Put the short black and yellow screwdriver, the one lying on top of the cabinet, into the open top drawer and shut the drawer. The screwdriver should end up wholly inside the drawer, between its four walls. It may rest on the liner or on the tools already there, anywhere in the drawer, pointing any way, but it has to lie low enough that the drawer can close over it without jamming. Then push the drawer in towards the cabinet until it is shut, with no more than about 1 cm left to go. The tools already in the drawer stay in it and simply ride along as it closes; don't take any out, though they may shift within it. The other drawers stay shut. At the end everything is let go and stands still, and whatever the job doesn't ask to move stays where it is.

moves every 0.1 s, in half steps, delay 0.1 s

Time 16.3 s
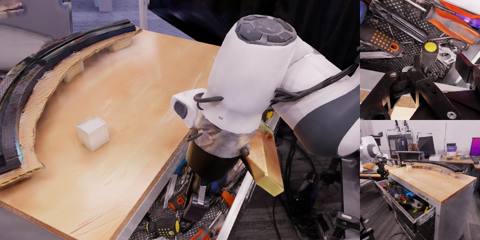C539 R505628344476597502486499401048e601487361

R584490490492518503500
R589484488490518504500
R593482488490520504500
R578484488490518504500
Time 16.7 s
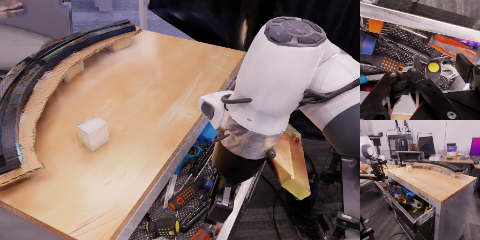C539 R516628344478598501478496402048e606484361

R584490489490518504500
R591494487489520506500
R574496489491518507500
R570514492491518507500
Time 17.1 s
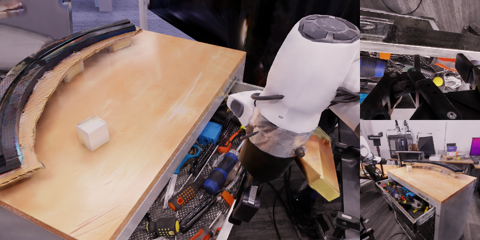C539 R528629343479598500470493405048e612481360

R564530496489520506500
R550552499489520506500
R539568500488520504500
R514572503488516504500
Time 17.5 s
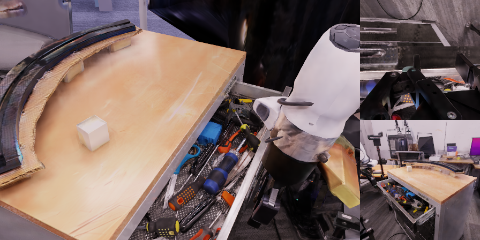C539 R535633345477597499462490408048e611482360

R492572503490514504500
R471554508493510508500
R456536508496506511500
R447520509497504514500
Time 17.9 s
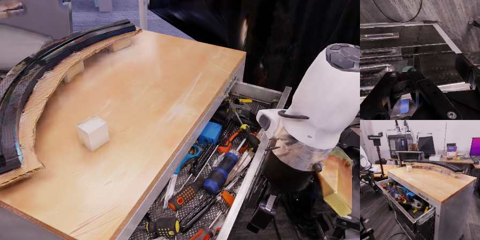C539 R534641348476597498457487411048e603486358

R445510508497504514500
R444506512497504514500
R438504514496504516500
R416502527498504521500
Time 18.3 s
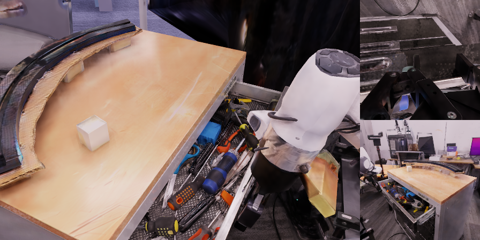C539 R529642349472596498456485411048e599488356

R397500536499504523500
R384500542500504526500
R376500547500504528500
R373498548501504529500
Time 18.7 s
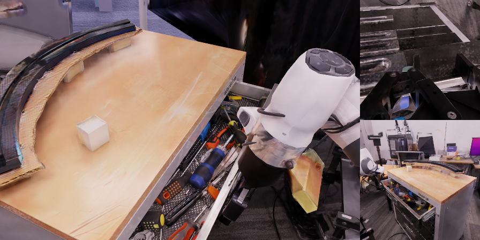C539 R520642354465594499456482412048e594492355

R373498548501504529500
R378496546501502529500
R383496544500502528500
R394496537499500523500
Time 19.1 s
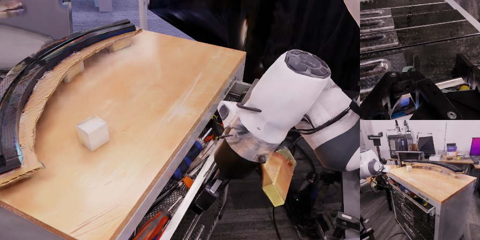C539 R507643360457590501456479413048e588496355

R402494534499500519500
R415494528498500514500
R424494523497498512500
R437494518498498510500
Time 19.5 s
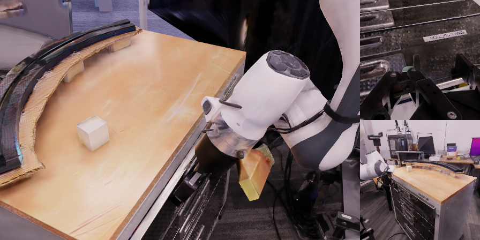C539 R498643364453588501456478413048e584500356

R447494513499498508500
R458494507500496506500
R465492506498496506500
R465492506500498506500
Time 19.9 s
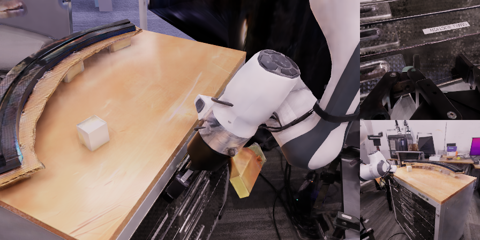C539 R496643365452588501456477413048e583501358

R465492506
R465492506
R465492506
R481488499
R497486492
R517478483
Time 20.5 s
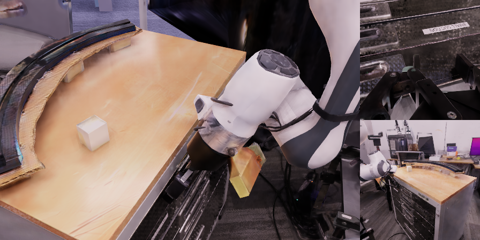C539 R496643365452588501456477413048e583501357

R538472476e529474477
R549450474498498506518e548456487
R557432476497498503518
R554414483497498503532
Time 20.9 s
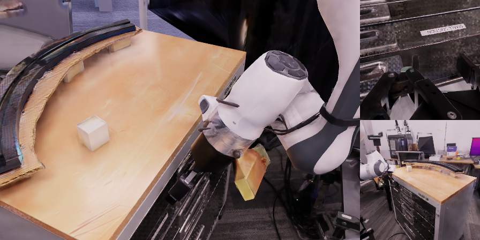C539 R498640363451587501456477413060e587498355

R551404490499498504523
R543426494500498500515
R538452492498498499505
R532474491
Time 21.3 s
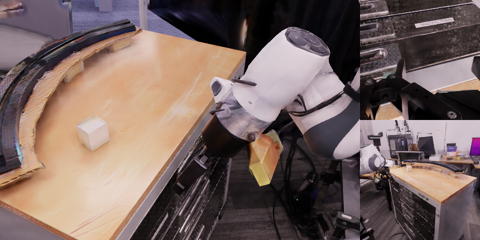C539 R502629362449586501457476413083e594492356

R525490493
R520496493
R517498494
R513496494
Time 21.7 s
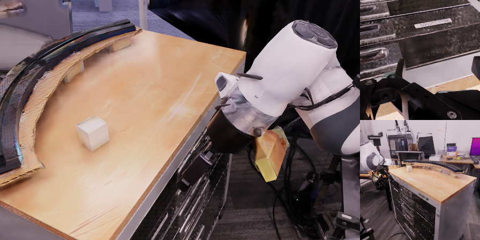C539 R504629362450587501456476413083e597490357

R509494495
R504492495
R501494496
hold
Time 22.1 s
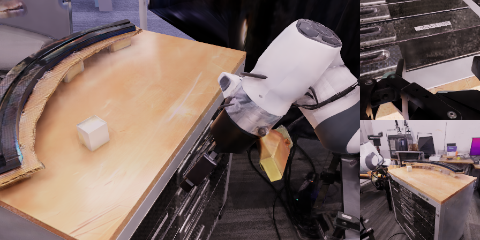C539 R505628361450587500457475413083e598489357

hold
hold
R499504502
R497504501
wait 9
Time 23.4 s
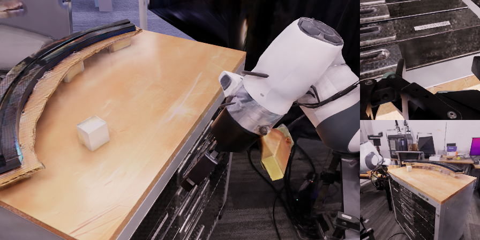C539 R505628361450587500457475413083e598489357

hold
hold
R496498500
R496498500
hold
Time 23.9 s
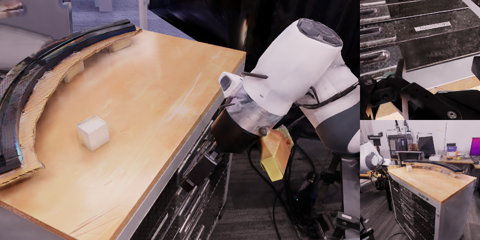C539 R505628361450587500457475413083e598489357

hold
hold
hold
hold
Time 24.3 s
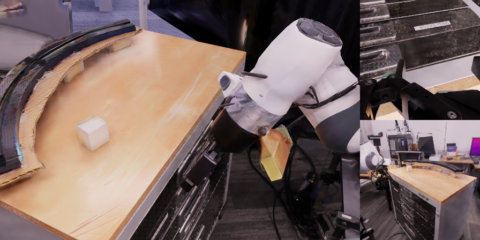C539 R505628361450587500457475413083e598489357

done
